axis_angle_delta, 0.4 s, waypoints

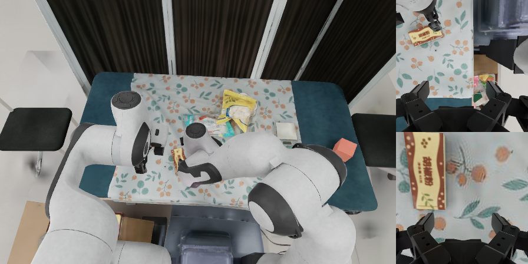R 401 74 49, 0 0 -100, 31 -95 0, 85. L 325 241 295, -4 1 -100, -100 4 4, 85. Camera -20 57 1113, 49 1 -87, 4 -100 1

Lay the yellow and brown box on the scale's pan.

right position: 4.4 7.6 0.0; rotation: -0.89 -0.17 0.41 0.1; gripper: 8.5
